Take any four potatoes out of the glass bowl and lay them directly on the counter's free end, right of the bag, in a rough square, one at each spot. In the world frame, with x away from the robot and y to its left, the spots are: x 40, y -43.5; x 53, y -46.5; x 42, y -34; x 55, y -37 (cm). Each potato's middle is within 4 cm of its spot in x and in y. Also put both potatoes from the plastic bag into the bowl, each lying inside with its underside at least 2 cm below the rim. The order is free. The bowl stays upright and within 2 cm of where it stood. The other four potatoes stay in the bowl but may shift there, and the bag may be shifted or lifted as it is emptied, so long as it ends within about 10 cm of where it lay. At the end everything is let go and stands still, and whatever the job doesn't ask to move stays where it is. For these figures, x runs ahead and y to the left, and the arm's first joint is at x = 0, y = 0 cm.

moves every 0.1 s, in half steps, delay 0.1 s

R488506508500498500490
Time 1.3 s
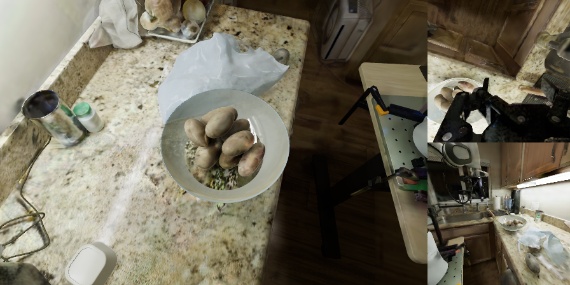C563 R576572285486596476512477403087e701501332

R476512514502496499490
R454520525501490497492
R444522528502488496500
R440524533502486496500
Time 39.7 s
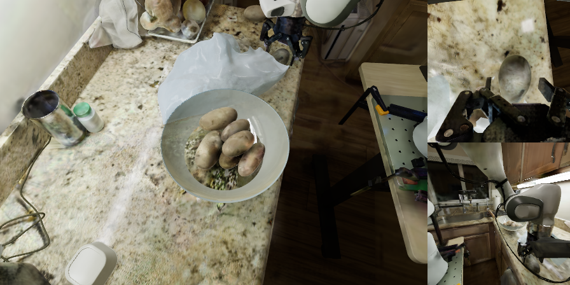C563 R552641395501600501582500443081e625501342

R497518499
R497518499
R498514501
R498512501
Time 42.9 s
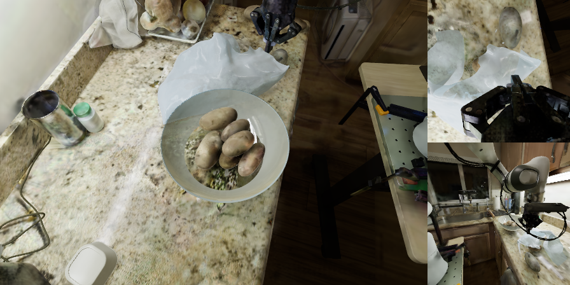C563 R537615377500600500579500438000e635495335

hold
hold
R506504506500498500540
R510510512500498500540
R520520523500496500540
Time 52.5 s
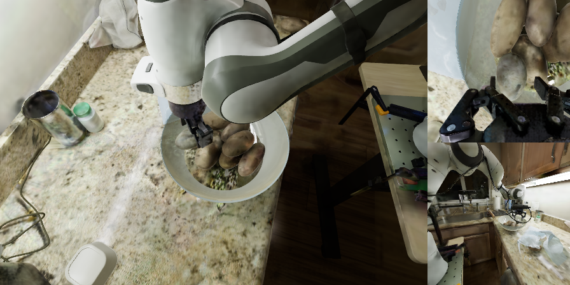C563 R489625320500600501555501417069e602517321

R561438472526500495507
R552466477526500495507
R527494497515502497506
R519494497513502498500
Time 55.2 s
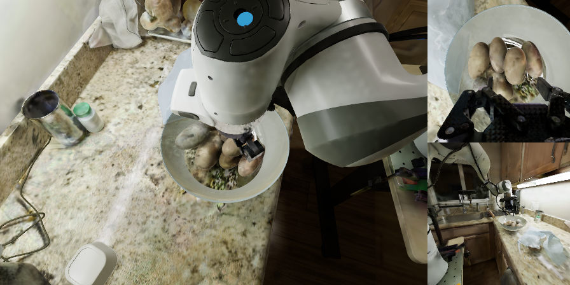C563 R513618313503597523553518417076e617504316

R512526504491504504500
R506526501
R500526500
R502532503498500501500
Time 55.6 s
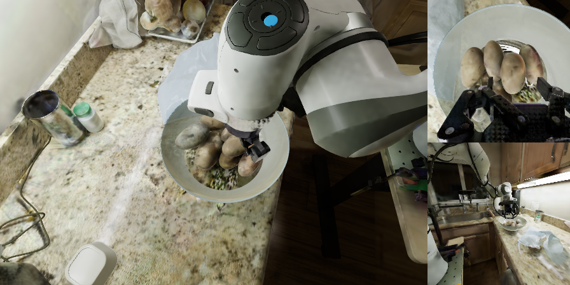C563 R515624314502598519551516415076e618503317

R499528506
R501518504
R498516501
R497514499
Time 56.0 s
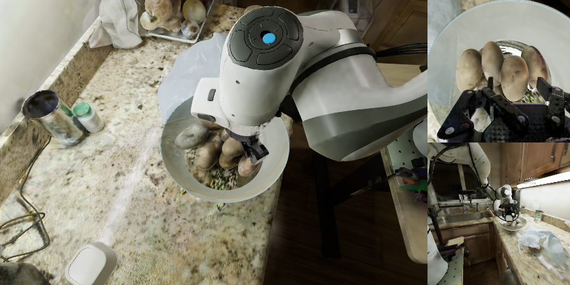C563 R515628315501598519551516415076e617504317

R498512501
R499512503
R499512503
R498510501
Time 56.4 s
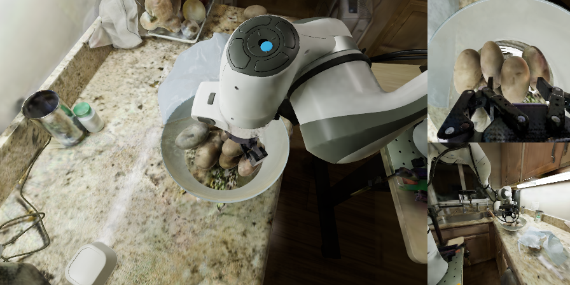C563 R515631315501598519551516415076e616505317

R498508501
R500506500498500501460
R500504500498500501460
R500502500499500498460
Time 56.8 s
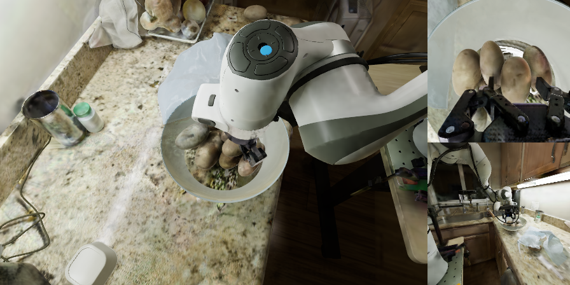C563 R515632315501598519551516415068e615505317

R500500500499500498460
R500502500499500498460
R500504500500500500460
R500502500500500500460
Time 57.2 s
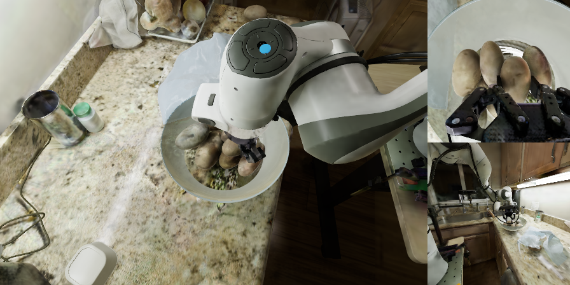C563 R515631315501598518551515415049e615505317

R500502500500500500460
R499480496
R498460494
R513424520500504500490
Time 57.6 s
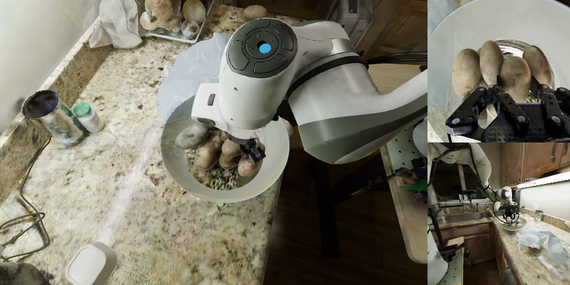C563 R515629314501598518551515415049e618504318

R531406551499508498490
R538434568497510499490
R534472562498510501490
R529498555498510501490
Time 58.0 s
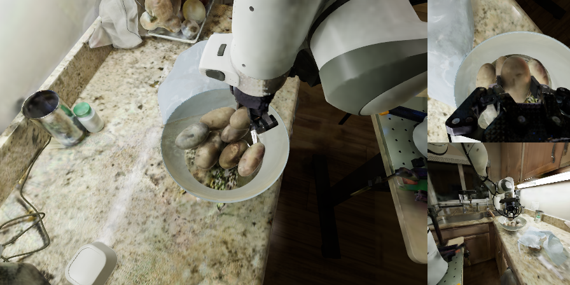C563 R521616327503599517545514412049e627499323

R528492556498510501490
R529486562497512502490
R530492559497512502490
R530498559497512502490
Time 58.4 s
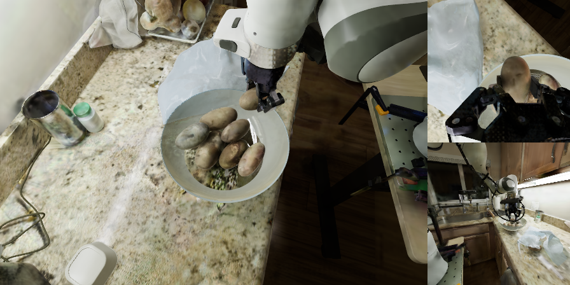C563 R526615338503599515537513408049e630497326

R529498558496512501490
R527496559496512501490
R527498559498512501490
R529498558498514501490
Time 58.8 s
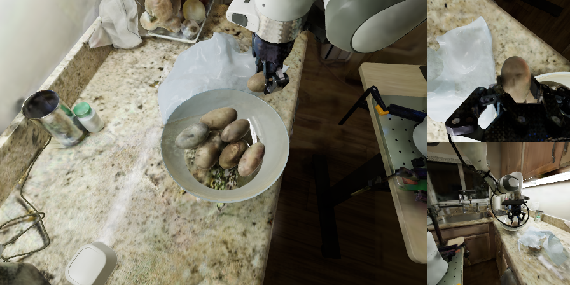C563 R532616353505599512527511404049e634495329

R530498559497514502490
R528498561497514502490
R529500558497514502490
R528500556497514502490
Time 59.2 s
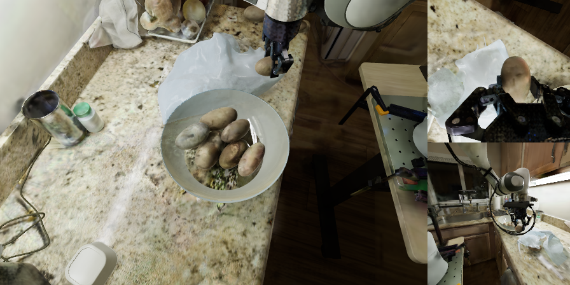C563 R539617366505599510516509402049e637495332

R527498559497514502490
R528498561497514502490
R526498557497514502490
R528498556498514504490
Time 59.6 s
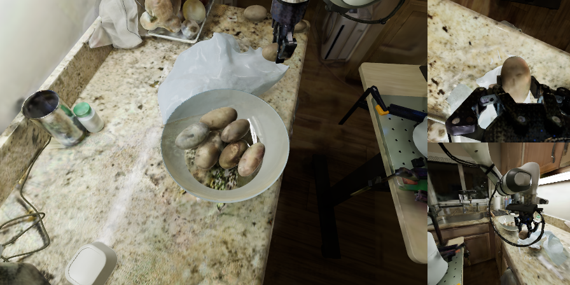C563 R545618379505600507504507400049e638494335

R529498558498514504490
R529500558497514502490
R526500557497512502490
R524500558497512502490
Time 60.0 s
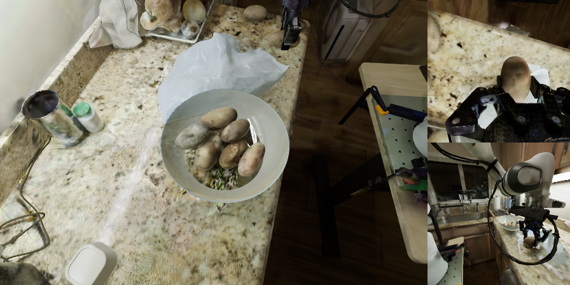C563 R551618392504600505494505400049e639494337

R525502560497514502490
R525504560497512502490
R523508559498512501490
R521514558499512503490
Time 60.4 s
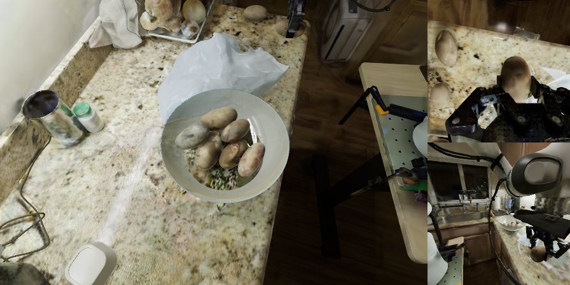C563 R557620405503600503483503402049e637495340

R520518556499510503490
R523528552497510502490
R520534549497510502490
R513544542499510503490
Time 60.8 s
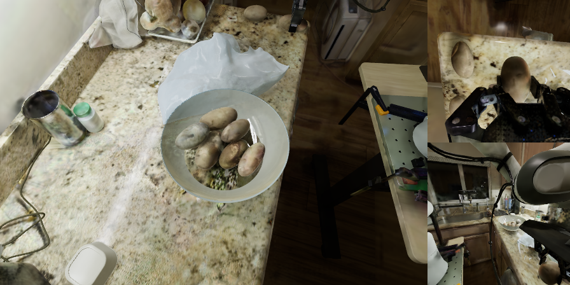C563 R562625415502600502476502403049e633497343

R508546531499508503490
R502528513
R498524508
R498524504
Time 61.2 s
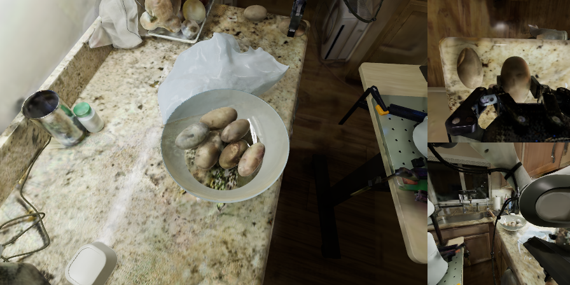C563 R564634421501600501471502404049e625501346

R501530504498502501490
R497524502
R494514499
R496514501
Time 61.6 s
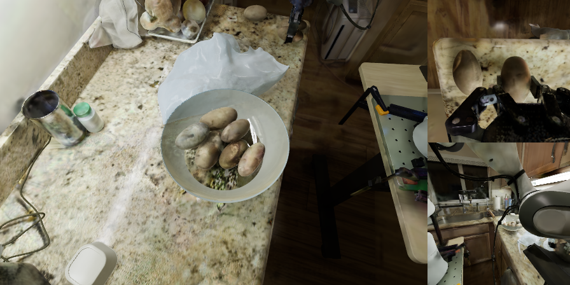C563 R564640421501600501470501404049e622503347

R498512501
R498508501
R497506499
R497510499
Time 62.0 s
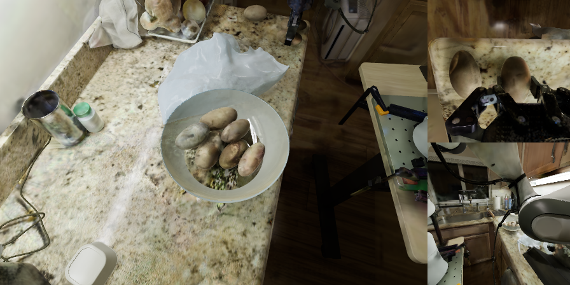C563 R564643421501600501470501404049e621504348

R497510499
R496506501
R496504501
R496504501
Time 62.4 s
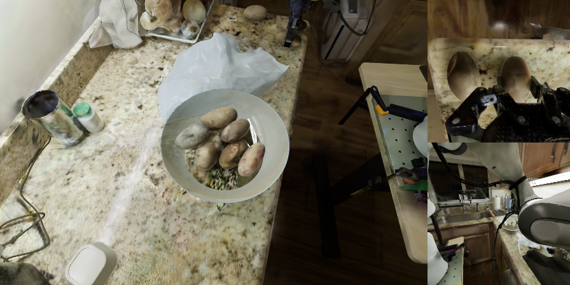C563 R564644421501600501470501404049e620505348

R496502501
R496502501
R497502499
R497502499
R497502499
R497502499
R497502499500500500518
R497502499500500500518
R497500499500500500518
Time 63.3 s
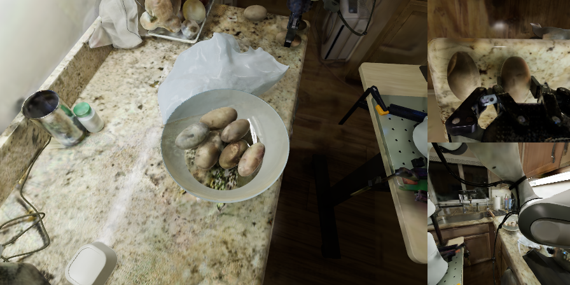C563 R564645421501600501470501404055e620505348

R496496501501500502513
R497472499
R501452497
R492426484499504498500
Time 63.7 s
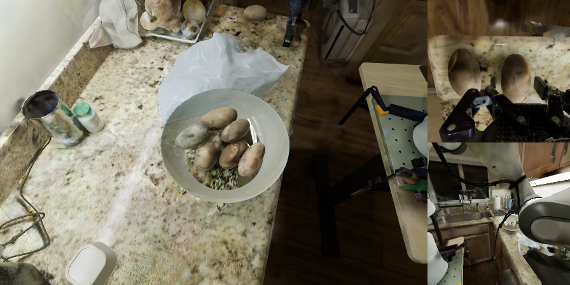C563 R563640421499600501470501404068e622503347

R478416474501508497500
R458426458501514497509
R450442449501520497509
R456468455499518498507
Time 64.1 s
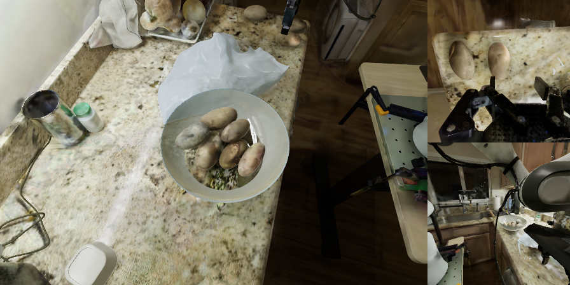C563 R555625414500600501461501408077e628499343

R462480460499514498500
R468490466499514498500
R461490463502516499500
R459494463502516499500
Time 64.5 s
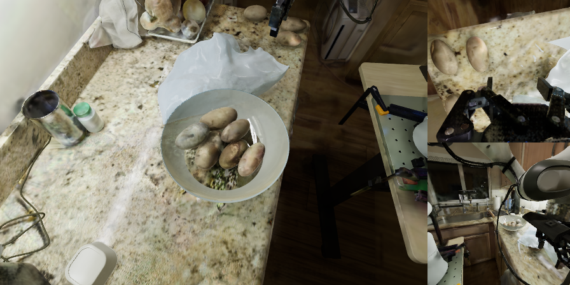C563 R547622406500600501452501412077e628499341

R462494465501514497500
R464494467499514498500
R461494466500514500500
R478498478500508500500
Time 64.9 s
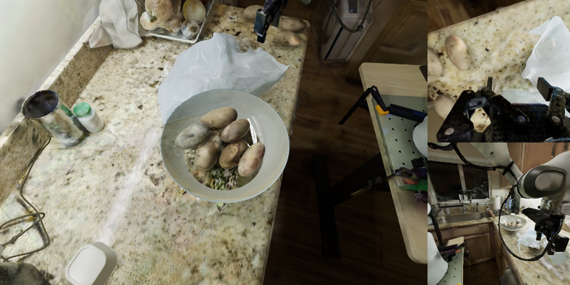C563 R538621398500600501441501419077e625500338

R483500482499506498500
R482498483499508498500
R473496477500506500500
R486498486
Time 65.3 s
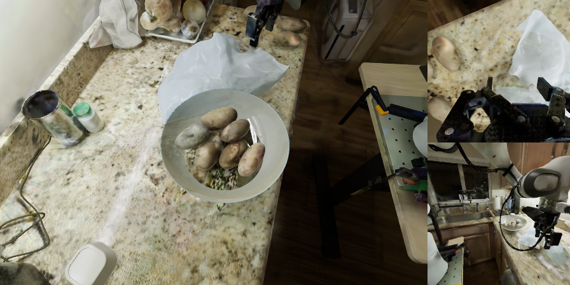C563 R534621394501600501438501421077e623501338

R493498493500502500500
R493498493500504500500
R487498487
R490500488501502497500
